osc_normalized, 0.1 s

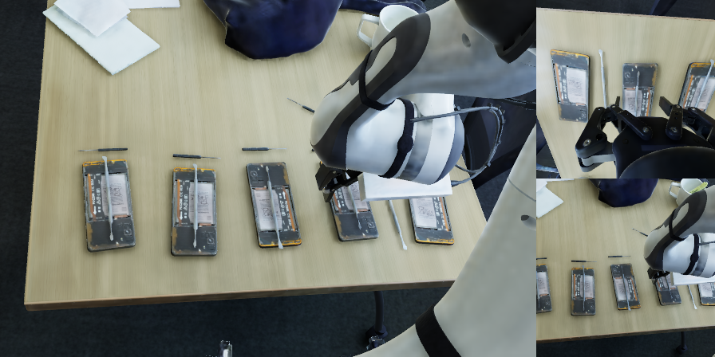R 479 -138 19, -1 0 -100, -9 100 0, 84. Camera -32 211 850, 53 -21 -82, -9 -98 19

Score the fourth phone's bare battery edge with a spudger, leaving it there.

[0.000, 0.000, -0.004, 0.000, 0.000, 0.000, -0.88]
